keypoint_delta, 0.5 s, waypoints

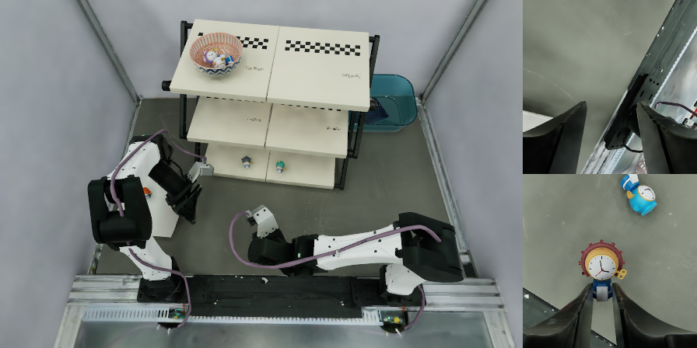R -13 890 262, -39 71 59, 84 1 55, 19. L -230 851 342, 56 77 -31, 46 -60 -66, 53. Camera 958, -3 87 49, 100 3 0

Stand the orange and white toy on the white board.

R444498518456449502416447490 L544509486550425512546467464
